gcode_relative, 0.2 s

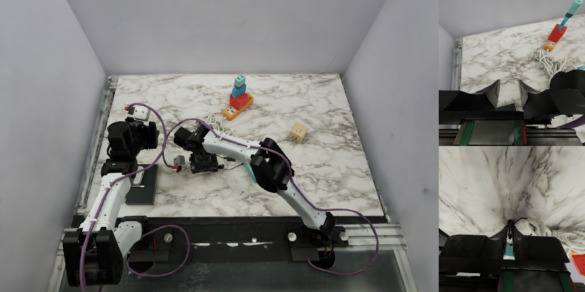R 267 58 15, 1 -1 -100, 98 19 1, 12. L 339 276 183, 91 -22 -34, -24 -97 0, 45. Camera -168 41 960, 49 -1 -87, -1 -100 0

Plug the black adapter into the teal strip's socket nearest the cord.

T1 G91 G1 X-2.9 Y7.9 Z0.7 A-0.1 B0.2 C-4.1 S0.0
T2 G91 G1 X0.0 Y0.0 Z0.0 A0.0 B0.0 C0.0 S44.9
